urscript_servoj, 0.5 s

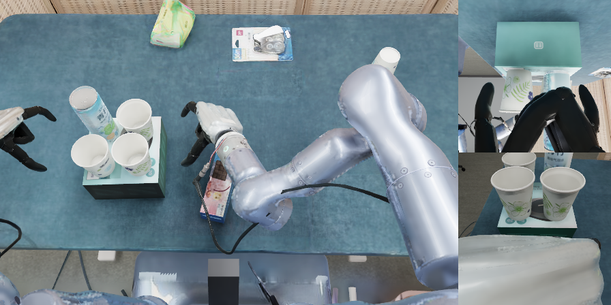R joints 91 -101 14 -98 3 76 -16, 377 97 139, -8 82 -57, 100 9 0, 104, tips -26 68 140, -31 156 140, -36 73 93, -45 82 71, -59 80 60. L joints -40 -59 27 -85 74 66 -36, 355 387 141, 5 -82 -58, 100 6 0, 103, tips 36 65 139, 43 156 134, 41 79 82, 53 86 66, 65 83 53. Camera -5 -12 857, 44 2 -90, 3 -100 -1
servoj([1.5833, -1.7710, 0.2517, -1.7111, 0.0467, 1.3267, -0.2732]) # right
rq_move(0) # right
set_thumb([-0.026, 0.068, 0.140]) # right
set_index([-0.031, 0.156, 0.140]) # right
set_middle([-0.036, 0.073, 0.093]) # right
set_ring([-0.045, 0.082, 0.071]) # right
set_little([-0.059, 0.080, 0.060]) # right
servoj([-0.7052, -1.0283, 0.4706, -1.4824, 1.2873, 1.1577, -0.6216]) # left
rq_move(0) # left
set_thumb([0.036, 0.065, 0.139]) # left
set_index([0.043, 0.156, 0.134]) # left
set_middle([0.041, 0.079, 0.082]) # left
set_ring([0.053, 0.086, 0.066]) # left
set_little([0.065, 0.083, 0.053]) # left

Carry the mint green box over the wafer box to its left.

halt
